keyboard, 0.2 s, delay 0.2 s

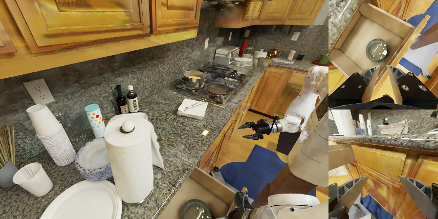R 534 672 701, -94 33 9, 9 -1 100, 78. L 208 587 164, -12 95 29, 98 15 -9, 19. Camera 580, 0 57 82, 100 0 0

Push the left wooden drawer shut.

R> x1 L> d16 f11 s16 i9 q7 l1 x16
